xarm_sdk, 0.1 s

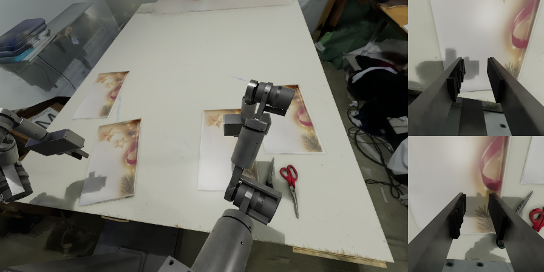R 549 -610 137, 0 0 -100, 9 -100 0, 27. L 403 110 167, 1 -7 -100, 27 -96 7, 27. Camera 179 -565 776, 51 17 -84, 14 -98 -12
right.set_servo_cartesian([548.6, -610.5, 136.8, -179.9, 0.0, 4.9])
right.set_gripper_position(242)
left.set_servo_cartesian([402.7, 109.8, 166.5, 176.1, 0.3, 15.8])
left.set_gripper_position(242)

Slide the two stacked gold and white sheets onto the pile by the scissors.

right.set_servo_cartesian([548.6, -610.4, 136.8, -179.9, -0.1, 5.0])
right.set_gripper_position(238)
left.set_servo_cartesian([394.2, 130.3, 181.0, 177.5, 0.2, 15.9])
left.set_gripper_position(233)
